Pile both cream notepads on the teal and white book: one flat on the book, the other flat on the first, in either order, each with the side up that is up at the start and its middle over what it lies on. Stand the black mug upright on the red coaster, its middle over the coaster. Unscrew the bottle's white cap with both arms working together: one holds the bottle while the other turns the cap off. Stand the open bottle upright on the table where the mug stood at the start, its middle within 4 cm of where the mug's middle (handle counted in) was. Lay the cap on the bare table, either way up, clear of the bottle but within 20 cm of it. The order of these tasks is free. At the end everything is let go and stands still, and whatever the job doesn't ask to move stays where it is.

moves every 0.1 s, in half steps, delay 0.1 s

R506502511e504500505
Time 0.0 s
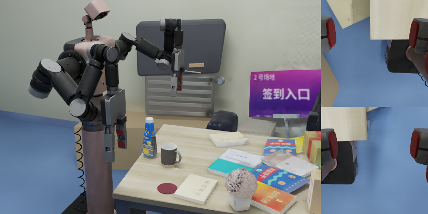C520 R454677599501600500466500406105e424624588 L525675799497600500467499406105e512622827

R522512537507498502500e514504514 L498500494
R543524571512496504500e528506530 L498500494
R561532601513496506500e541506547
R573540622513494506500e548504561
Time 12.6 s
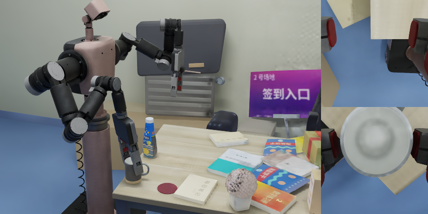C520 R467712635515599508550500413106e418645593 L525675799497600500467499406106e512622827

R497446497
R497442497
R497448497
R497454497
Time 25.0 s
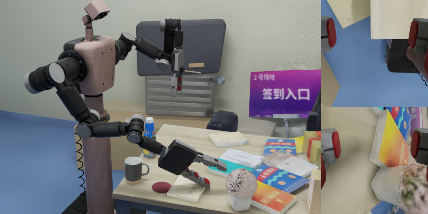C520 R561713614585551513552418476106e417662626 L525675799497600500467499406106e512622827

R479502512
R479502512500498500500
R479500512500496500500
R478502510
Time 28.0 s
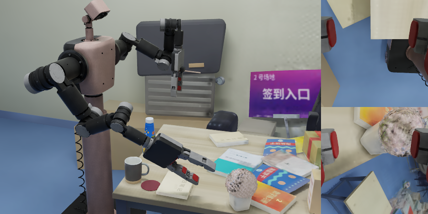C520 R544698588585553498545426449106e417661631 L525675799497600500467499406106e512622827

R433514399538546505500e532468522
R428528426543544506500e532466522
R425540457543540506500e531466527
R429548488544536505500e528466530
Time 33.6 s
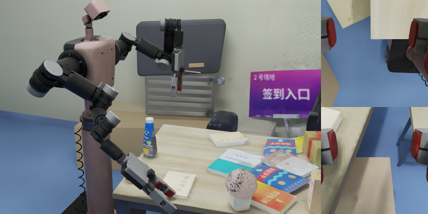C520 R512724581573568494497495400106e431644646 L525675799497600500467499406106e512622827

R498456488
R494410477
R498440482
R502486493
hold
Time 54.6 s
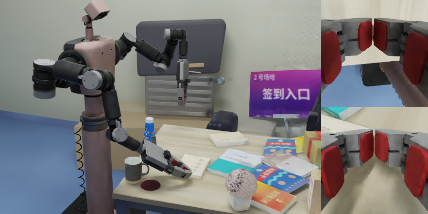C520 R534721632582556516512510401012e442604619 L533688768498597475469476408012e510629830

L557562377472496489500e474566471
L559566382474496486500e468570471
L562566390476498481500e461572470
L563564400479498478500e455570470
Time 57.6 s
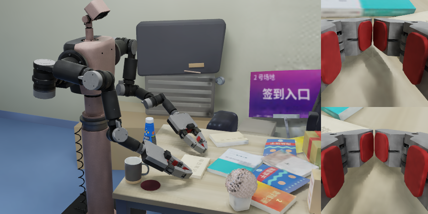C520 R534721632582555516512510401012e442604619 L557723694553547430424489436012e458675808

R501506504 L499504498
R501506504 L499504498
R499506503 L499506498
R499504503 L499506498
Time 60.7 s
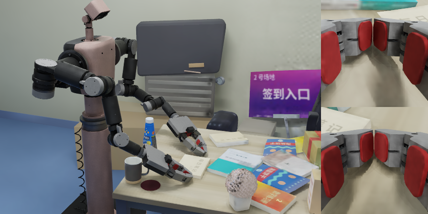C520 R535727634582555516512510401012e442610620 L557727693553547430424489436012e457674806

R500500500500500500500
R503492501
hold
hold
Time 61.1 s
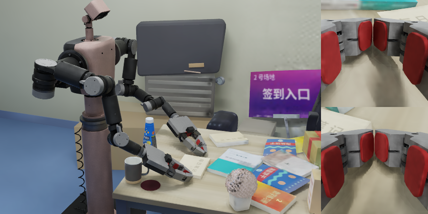C520 R535726634582555516512510401012e442610620 L557727693553547430424489436012e457674806

hold
R499496503 L499496498
R497494503501500502500 L498492494
R502496510 L495496487
R506500517 L494500483
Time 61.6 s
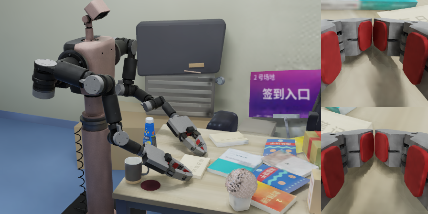C520 R535725635582555516512510401012e443609620 L557726692553547430424489436012e457674805

R504502511 L496500489
R506498511 L496500489
R505498513 L495500487
R503500509 L497498492
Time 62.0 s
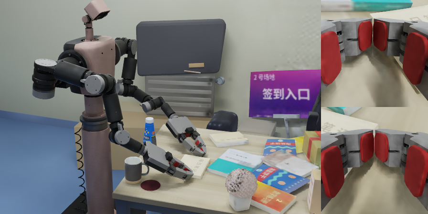C520 R536725637582555516512510401012e443608622 L556726689553548430424490436012e456674802

R503500508 L497498492e508500504
R504498511 L496498489e507500502
R504498511 L494498489
R504496511 L495498491
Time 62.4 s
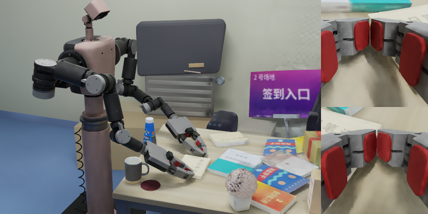C520 R537725638582556515512509401012e443608623 L555726688554548430424491435012e456674802

R504496511 L497496491
R503496509 L497496491
R501498508 L497498492
R501498508 L497496492
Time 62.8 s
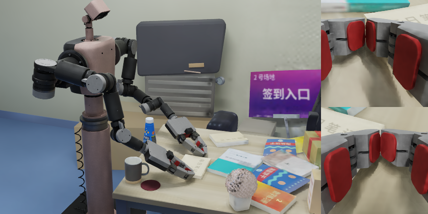C520 R537725639582556515512509401012e443608624 L555726687554548431424491435012e456673800

R503496508 L497494492e510500505
R503496509 L497494492e512500509
R503496509 L495496493
R503498508 L495496493
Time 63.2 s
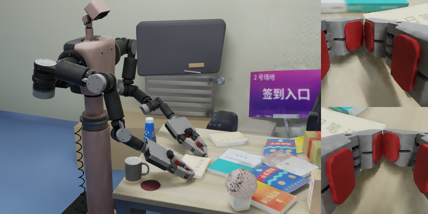C520 R537725640581556515511509401012e443607624 L555726686554548431424491435012e457673801

R500488506 L498486494
R500480504 L499478496
R501486504 L499484496
R501496504 L499494496
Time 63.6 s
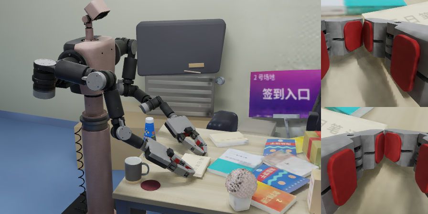C520 R537722640581556515512509401012e443605624 L554724686554549431424491435011e457673801

R501498504 L499498496
R501498504 L499498496
R501498504 L499498496
R500500504 L499496496
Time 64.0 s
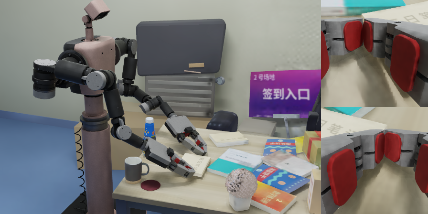C520 R537722640581556515512509401012e443605624 L554724686553549431424491435011e458673801

R500500504 L497496497
R501498504 L497498497
R501498504 L499498496e508500505
R500500504 L499496496e508500505
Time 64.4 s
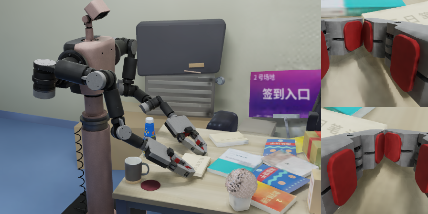C520 R537722640581556515512509401012e443605624 L554724686554549431424491435011e458673801

R500500504 L499496496
R501500504 L499496496
R501498504 L499498496
R501498504 L499498496
R500500504 L499496496
R500498504 L499496496
R501498504 L497498497
R501494504 L497492497
R500490506 L499486496
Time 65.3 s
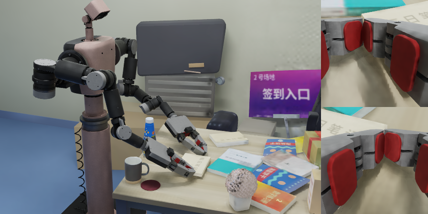C520 R538722640582556515512509401012e443604624 L554724686554549431424491435011e459673802

R502474506 L498472494
R501460504 L498458494
R512472504 L509470497
R525490506 L520488497
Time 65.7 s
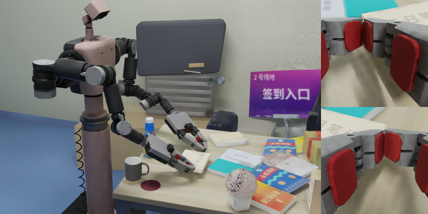C520 R538717640582556515512509401012e443600625 L555719686554549431425491435011e460673803

R530494506 L526494497
R528494507 L527494499
R525496506 L523494500
R527496505 L525494497
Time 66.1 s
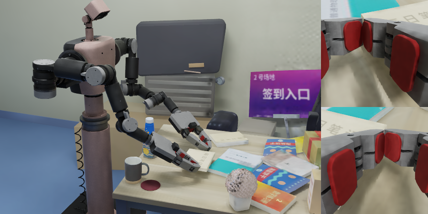C520 R544715641582556515512509401012e443599625 L560718686554549431425491435011e465672803

R528496507500498500500 L526494497
R528496507 L525492499
R528494507 L525492497
R527494505 L525494497500498500500
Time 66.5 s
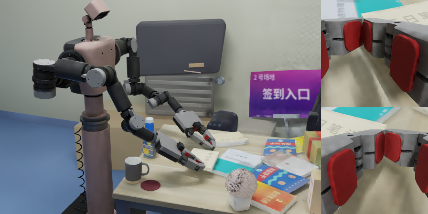C520 R550715641581556515512509401012e443601625 L566717686554549431425491435011e470670803

R527498505 L525496497
R528500507 L525496497
R528500507 L527496499
R528500507 L527498499
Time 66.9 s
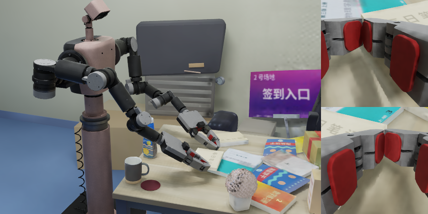C520 R555715641581556515512509401012e444603626 L572717687554549432425491434011e474668802

R528498507 L525498497
R528500507502498499500 L525498497
R526500507 L525496499
R527500505 L527498499
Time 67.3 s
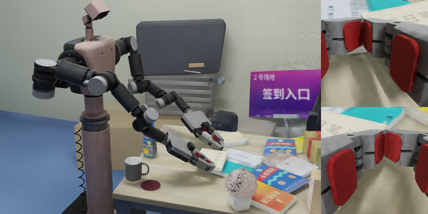C520 R561715641581556516513509401012e444607627 L577718687554549432425491434011e479665801

R528502507 L526500497
R526504507 L526500497498498501500
R526504507 L527502499
R528502507 L523502498
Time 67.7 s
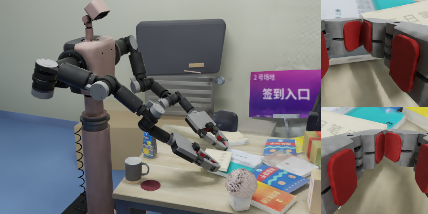C520 R567716641581556516513509401012e444613630 L583718687554549432426491434011e483661799

R524508508 L523502498
R521514510 L521508499
R509512501 L514508503
R499510496 L507506508
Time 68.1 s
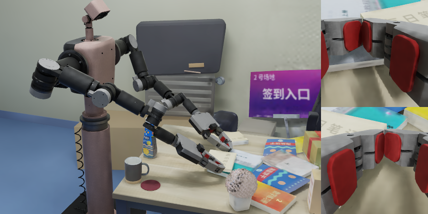C520 R572718642581556516513509401012e443622634 L588720688554549432426490434011e486658797

R493508488 L505504513
R491506482 L507504519
R491502476 L508502523
R492498471 L510498526
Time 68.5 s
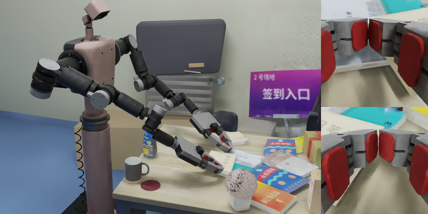C520 R571719640581556517514510402012e443622631 L589720690554548431425490434011e488658800

R492498473 L510498526
R485478476 L503480526
R479458478 L498460530
R480450475 L495456532
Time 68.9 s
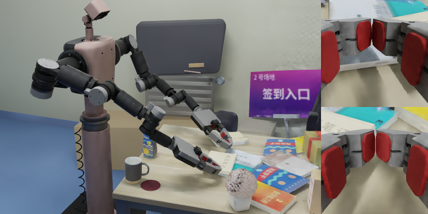C520 R568716635581556518514510402012e443616627 L591716695554547431426489434012e490658808

R478452476 L495456532
R481460483 L492466524500500500540
R484470491 L491474516500500500540
R485474495 L490476512500500500540
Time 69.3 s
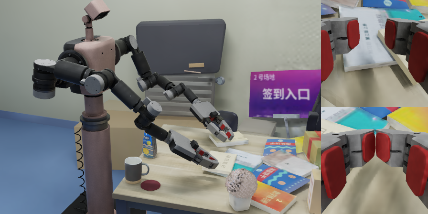C520 R563707631581556517514510401012e443603622 L589707701555547431426490434046e492659817

R485474495 L492474514500500500540
R485474495 L490476512500500500534
R485474495 L490474512499500498517
R492484496 L495486508e506494517
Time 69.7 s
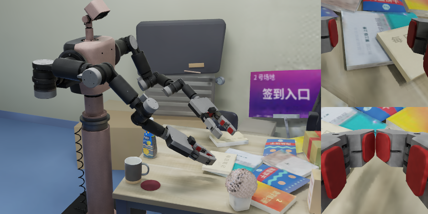C520 R560702630581556517514510401012e442596620 L587702704555547431426489434104e492659822

R499496498 Le510492509
hold
hold
hold
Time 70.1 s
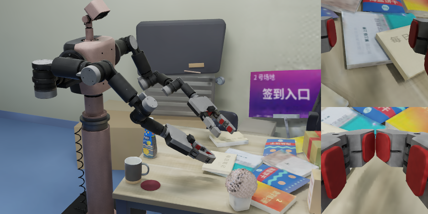C520 R559700630581555517514510401012e442594620 L586701705555547431426489434106e493658824

L508502504504500499500e506494500
L530504517509502490500e508492497
L556506537518502480500e509492497
L579514558528500473500e512488493
L594512570534502466500e514484493
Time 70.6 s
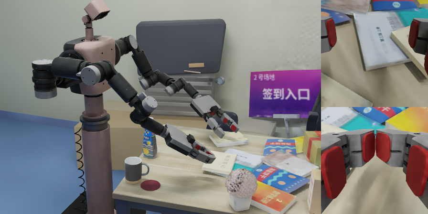C520 R559700630581556517514510401012e442594620 L595703711559549436425505435106e495656823

L602516586541504466500e516482490
L605514596545504466500e517480489
L602514603548504468500e517478489
L592512605548506469500e516478490
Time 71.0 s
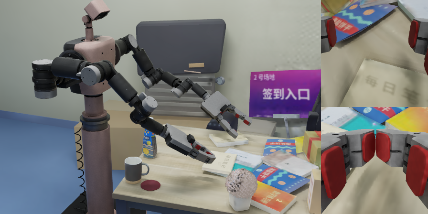C520 R559700630581556517514510401012e442594620 L617706730570551450429544446106e498652821

L580512603548506474500e516478490
L567512597546506479500e516478490
L554510584541508483500e512482491
L540510568534506488500e510484492
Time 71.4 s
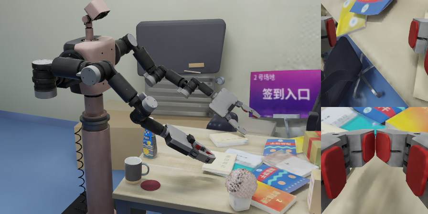C520 R559700630581556517514510401012e442594620 L633709752577553464437573472106e501648819

L526510554525504493500e507488495
L513504529515504494500e504494499
L505500509e500498500
hold
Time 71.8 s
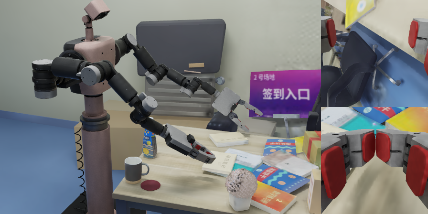C520 R559700630581556517514510401012e442594620 L638710761579553470441580486106e503646818

hold
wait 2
L498502501
L497502499
L497502497498500501500
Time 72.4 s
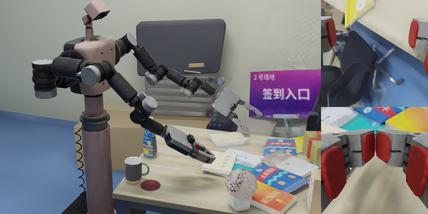C520 R559700630581556517514510401012e442594620 L638710762579553470441580486106e503646818

L497502497
L497502497
L495502498499502503500
L495502498
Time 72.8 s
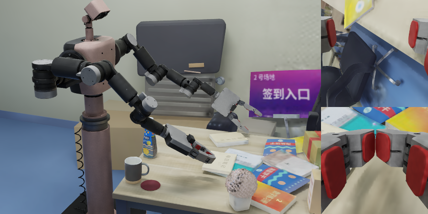C520 R559700630581556517514510401012e442594620 L637711761579553469441579486106e502646818

L497502499
L497502499
L498502501
L500504500
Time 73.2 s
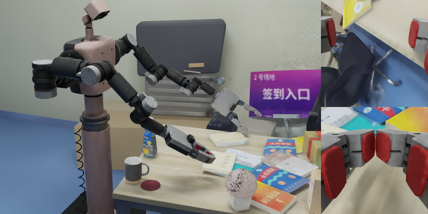C520 R559700630581556517514510401012e442594620 L637711760578554469440579485106e503646819

L500506500
L500504500
L500504500
L500504500
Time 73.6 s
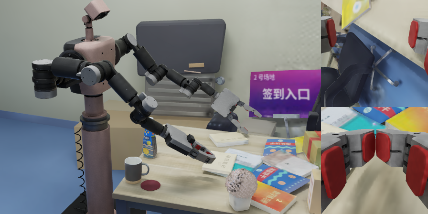C520 R559700630581556517514510401012e442594620 L637712760578554469440579486106e502646819

L500504500
L500504500
L500506500
L500506500
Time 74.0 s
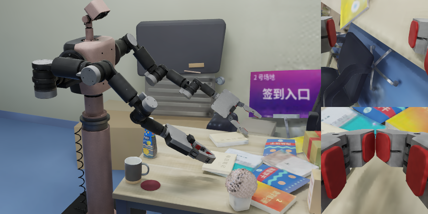C520 R559700630581556517514510401012e442594620 L637713760578554469440579486106e502646818

L500504500
hold
L500502500
L500504500
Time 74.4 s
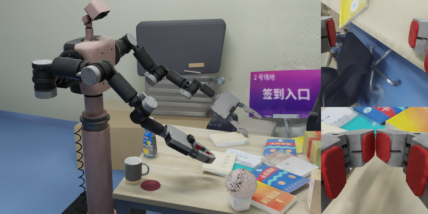C520 R559700630581556517514510401012e442594620 L637714760578554469440579486106e502647817

L498504501
L500504500
L500506500
L500506500
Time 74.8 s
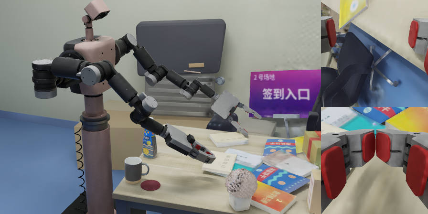C520 R559700630581556517514510401012e442594620 L637715760578554469440579486106e502647817

L500504500
L500500500
hold
hold
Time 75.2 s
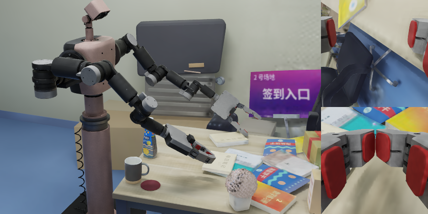C520 R559700630581556517514510401012e442594620 L637715760578554469440579486106e502647816

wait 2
L500498500
L497498499
L486498497497502499500
L476500494
L473504495499500503500
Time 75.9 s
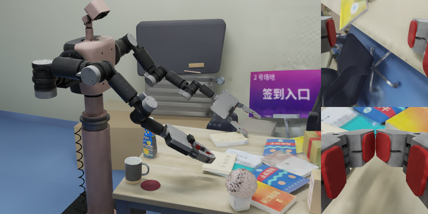C520 R559700630581556517514510401012e442594620 L635714760579553468441579485106e500649819

L472500493
L472502493496500501500
L478502493
L478504498496500501500
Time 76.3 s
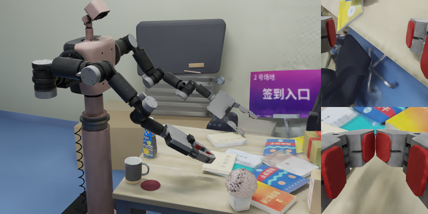C520 R559700630581556517514510401012e442594620 L630714758578553467440578484105e497653823

L473504495495500504500
L475504494495500504500
L475504494494502502500
L471504496492500503500
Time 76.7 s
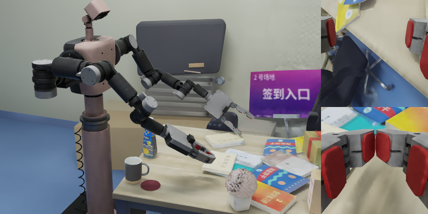C520 R559700630581556517514510401012e442594620 L625713757577553464439577481104e495655827

L473504497493500505500
L473504495493500505500
L471504498493498505500
L471506496493500505500
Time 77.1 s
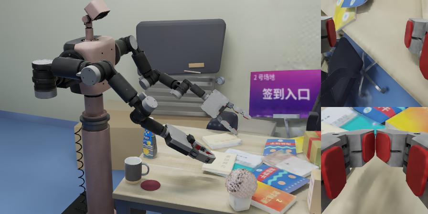C520 R559700630581556517514510401012e442594620 L620713756576552462437574477103e492658831

L471506498493500505500
L473506501493498505500
L474506499493498505500
L478506499495500504500
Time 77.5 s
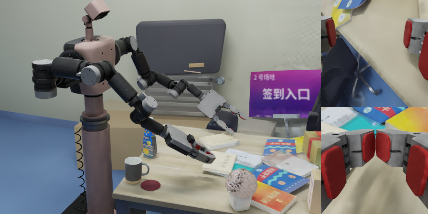C520 R559700630581556517514510401012e442594620 L614714755575552459435571472101e489660834

L481504501495500504500
L481506501
L482506502497498503500
L484506502495498504500
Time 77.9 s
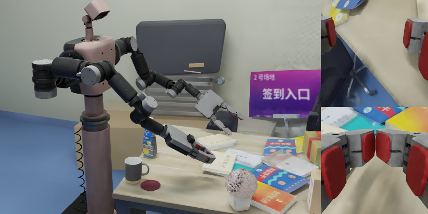C520 R559700630581556517514510401012e442594620 L611714755574552458434569469101e486661836

L485506501
L485506501497500503500
L485504501
L490504502
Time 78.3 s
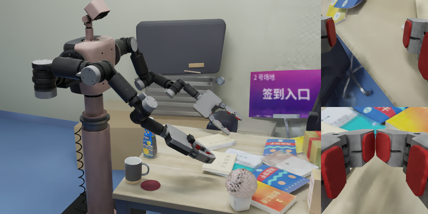C520 R559700630581556517514510401012e442594620 L608714756574552457433566466101e485662838

L492506501499500503500
L489504500497500503500
L489504500497498503500
L491506499
